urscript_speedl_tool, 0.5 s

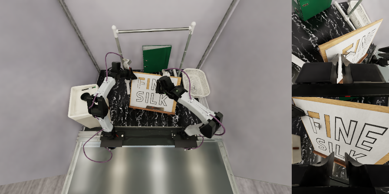R 84 691 482, -26 60 76, 96 21 16, 28. L -105 705 619, 77 43 48, 64 -48 -60, 4. Camera 959, -2 86 51, 100 2 0

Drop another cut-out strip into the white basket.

speedl(in_tool([0.002, -0.103, 0.089, 0.10, 0.01, 0.08]), a=5) # right
rq_move(169) # right
speedl(in_tool([-0.001, -0.001, 0.001, 0.00, 0.00, 0.00]), a=5) # left
rq_move(242) # left
